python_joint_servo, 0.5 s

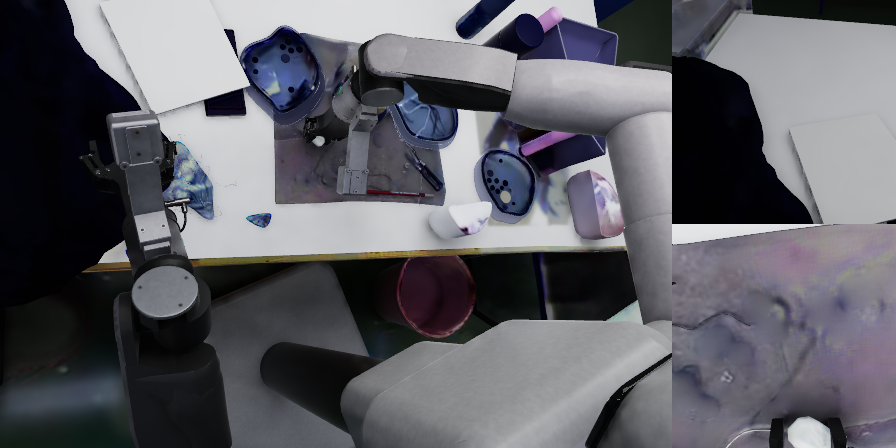R joints 80 26 -114 -75 -8 -14 60, 437 -118 21, 0 0 -100, 39 92 0, 27. L joints 8 17 2 -126 -24 59 8, 467 215 185, 82 -12 -56, -14 -99 0, 70. Camera 261 277 849, 2 -40 -92, -38 -85 36
right.servo_j([1.403, 0.460, -1.996, -1.315, -0.145, -0.252, 1.048])
right.gripper.move(0.027)
left.servo_j([0.147, 0.298, 0.041, -2.202, -0.413, 1.028, 0.135])
left.gripper.move(0.070)

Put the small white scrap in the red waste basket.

right.servo_j([1.471, 0.493, -1.989, -1.380, -0.100, -0.241, 1.089])
right.gripper.move(0.021)
